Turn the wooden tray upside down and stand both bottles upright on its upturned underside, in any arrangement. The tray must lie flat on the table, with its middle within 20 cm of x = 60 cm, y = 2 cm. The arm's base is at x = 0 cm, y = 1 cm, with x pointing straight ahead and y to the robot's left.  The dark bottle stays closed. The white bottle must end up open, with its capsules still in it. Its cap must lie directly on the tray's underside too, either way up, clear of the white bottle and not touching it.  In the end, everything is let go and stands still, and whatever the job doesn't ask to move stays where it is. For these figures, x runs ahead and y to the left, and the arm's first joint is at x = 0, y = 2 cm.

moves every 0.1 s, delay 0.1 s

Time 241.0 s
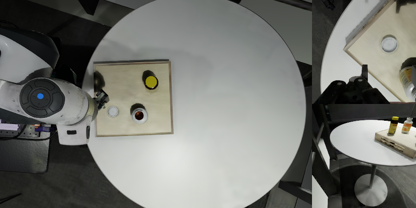C586 R453691255501600497569502572058e338596287

R433493499504499501500
R454499503504499500500
R473500505503499500500
R488500507503498500500
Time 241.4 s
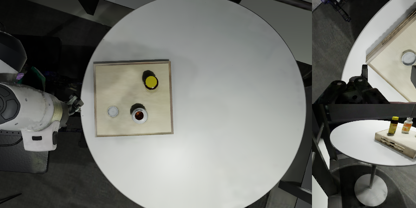C586 R436687253500600497570502571058e324598293

R495499507504498500500
R499499507504498500500
R500499507504498500500
R500499505504499500500
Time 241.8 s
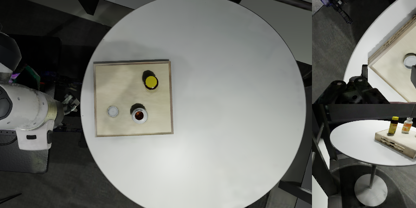C586 R434688253500600497569502572058e321598295

R499498503
R500498502
R500498502
R501498502
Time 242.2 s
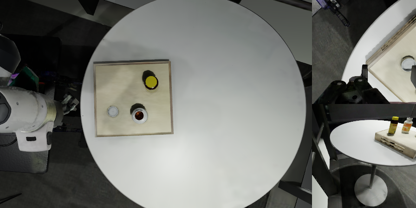C586 R434688254500600500569500572058e321598295

R502498502
R502498501
R501498500
hold
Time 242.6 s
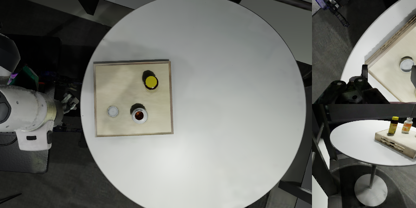C586 R434688255500600500569500573058e321598294

hold
hold
hold
hold
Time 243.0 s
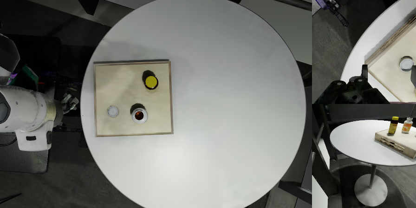C586 R434687254500600501569499573058e321598294

hold
hold
hold
hold
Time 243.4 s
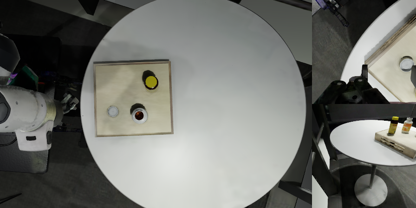C586 R434687254500600501569499573058e321598294

hold
hold
hold
hold
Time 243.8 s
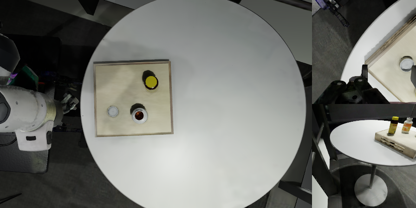C586 R434687254500600501569499572058e321598294

hold
hold
hold
hold
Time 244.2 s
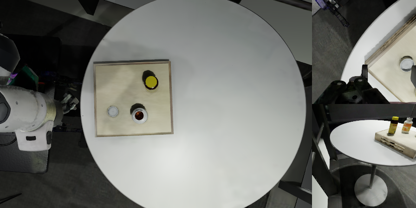C586 R434687254500600501569499572058e321598294

done
